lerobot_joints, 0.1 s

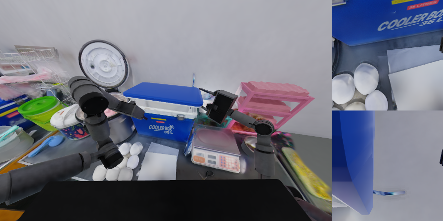R joints 125 -73 -87 -107 58 60 -108, 619 -206 449, 81 58 -2, 6 -4 100, 92. L joints -135 -115 130 -122 0 141 -25, 524 152 381, 50 -21 -84, -39 -92 0, 92. Torso joints 666. Base. Camera 139 -2 746, 77 -1 -64, -1 -100 0
{"right_j1.pos": 125.0, "right_j2.pos": -73.0, "right_j3.pos": -87.0, "right_j4.pos": -107.0, "right_j5.pos": 58.0, "right_j6.pos": 59.7, "right_j7.pos": -108.4, "right_grip.pos": 100, "left_j1.pos": -135.4, "left_j2.pos": -114.6, "left_j3.pos": 129.9, "left_j4.pos": -122.2, "left_j5.pos": -0.2, "left_j6.pos": 140.6, "left_j7.pos": -25.4, "left_grip.pos": 100, "t1.pos": 665.8, "forward.pos": 0.0, "left.pos": 0.0, "turn_left.pos": 0.0}

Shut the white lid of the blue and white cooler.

{"right_j1.pos": 121.4, "right_j2.pos": -72.1, "right_j3.pos": -87.8, "right_j4.pos": -108.2, "right_j5.pos": 58.9, "right_j6.pos": 56.8, "right_j7.pos": -111.7, "right_grip.pos": 100, "left_j1.pos": -135.4, "left_j2.pos": -114.6, "left_j3.pos": 129.9, "left_j4.pos": -122.2, "left_j5.pos": -0.2, "left_j6.pos": 140.6, "left_j7.pos": -25.4, "left_grip.pos": 100, "t1.pos": 665.8, "forward.pos": 0.0, "left.pos": 0.0, "turn_left.pos": 0.0}
